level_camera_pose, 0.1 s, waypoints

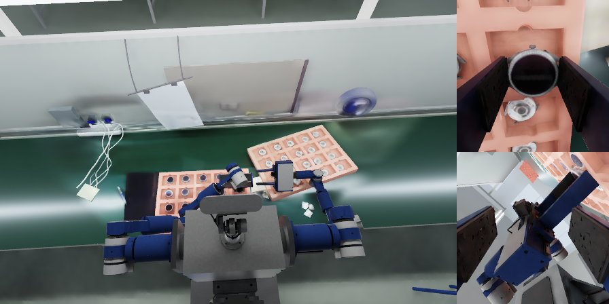R 134 1139 552, -100 0 -6, 4 70 -71, 61. L 36 1207 519, 13 99 11, 99 -12 -2, 41. Camera 1285, -2 85 53, 100 2 0
R534785388400500494504570429061 L509802380513599511599488498041

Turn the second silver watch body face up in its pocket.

R534785388400501494505570429062 L508803380500600506600500503028
